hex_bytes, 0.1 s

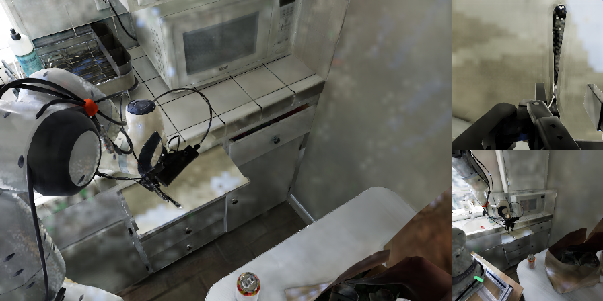R -200 914 601, 0 100 0, -61 0 -79, 38. Camera 880, 0 78 63, 100 0 0

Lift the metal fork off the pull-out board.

7FB803822800800800926
